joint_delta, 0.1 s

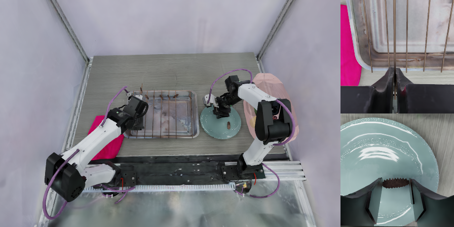R joints 4 100 65 -52 -30 -88, 307 -226 49, 1 50 -86, 100 5 3, 45. L joints -35 69 53 -48 -15 -28, 227 185 124, 50 -3 -87, -6 -100 0, 2. Camera -154 37 941, 47 -1 -88, -5 -100 -1

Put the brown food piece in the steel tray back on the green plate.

R499517474517497499499 L500500500500500500498
